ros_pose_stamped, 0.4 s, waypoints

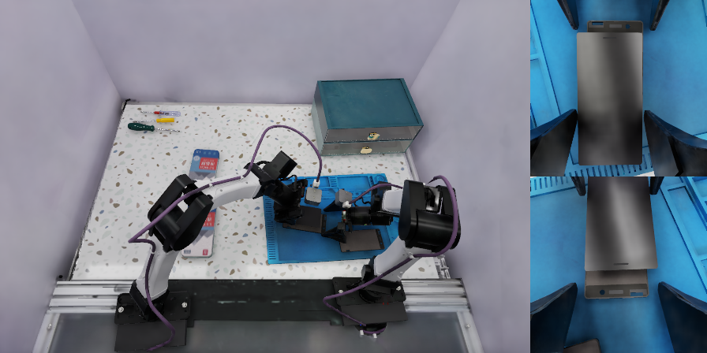R 221 -217 26, 23 90 -38, 97 -25 -2, 85. L 249 -119 53, -17 -67 -72, -97 24 0, 67. Camera -158 30 957, 51 -6 -86, -8 -100 2
right_pose: {position: {x: 0.2207, y: -0.2172, z: 0.0261}, orientation: {x: -0.661, y: -0.505, z: -0.435, w: 0.345}}
right_gripper: {position: 0.0851}
left_pose: {position: {x: 0.2487, y: -0.1192, z: 0.0532}, orientation: {x: 0.573, y: -0.730, z: 0.229, w: 0.295}}
left_gripper: {position: 0.0673}

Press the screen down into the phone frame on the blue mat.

right_pose: {position: {x: 0.2172, y: -0.2166, z: 0.0202}, orientation: {x: -0.656, y: -0.512, z: -0.433, w: 0.347}}
right_gripper: {position: 0.0860}
left_pose: {position: {x: 0.2491, y: -0.1195, z: 0.0534}, orientation: {x: 0.573, y: -0.728, z: 0.228, w: 0.300}}
left_gripper: {position: 0.0549}
